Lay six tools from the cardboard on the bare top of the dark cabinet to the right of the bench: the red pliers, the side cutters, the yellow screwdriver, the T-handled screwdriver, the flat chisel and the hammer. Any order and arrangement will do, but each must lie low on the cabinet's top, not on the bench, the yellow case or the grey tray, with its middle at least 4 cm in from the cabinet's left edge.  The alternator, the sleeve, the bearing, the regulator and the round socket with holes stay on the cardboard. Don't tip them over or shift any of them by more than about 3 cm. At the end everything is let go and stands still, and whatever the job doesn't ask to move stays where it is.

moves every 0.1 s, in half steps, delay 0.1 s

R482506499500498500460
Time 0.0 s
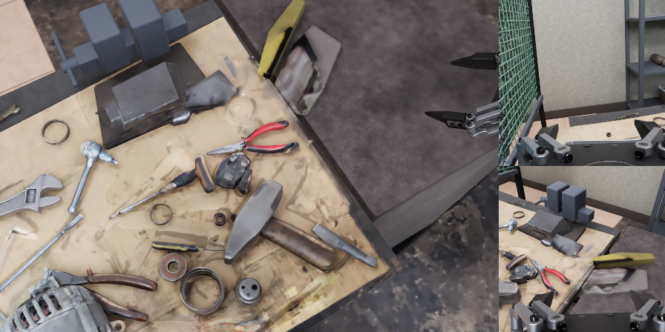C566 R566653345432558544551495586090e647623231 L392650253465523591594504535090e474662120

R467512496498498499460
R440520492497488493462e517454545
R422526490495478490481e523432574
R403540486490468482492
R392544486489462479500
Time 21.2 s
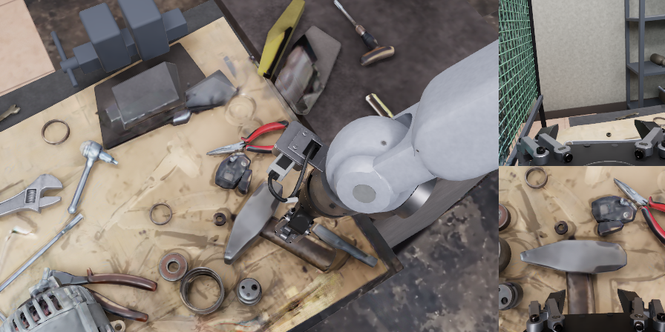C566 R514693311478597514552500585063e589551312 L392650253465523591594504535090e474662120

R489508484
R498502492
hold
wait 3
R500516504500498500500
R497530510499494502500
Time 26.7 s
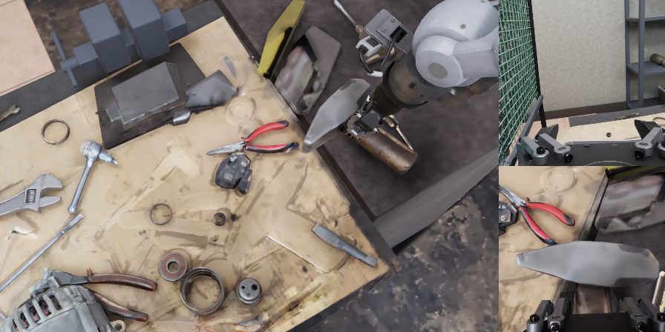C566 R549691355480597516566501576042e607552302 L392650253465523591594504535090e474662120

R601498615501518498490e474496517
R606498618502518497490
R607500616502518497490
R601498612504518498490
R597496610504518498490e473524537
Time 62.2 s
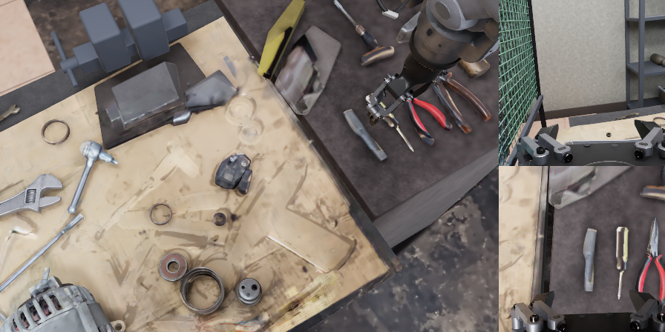C566 R558680351496600505582500557089e575533297 L392650253465523591594504535090e474662120

done
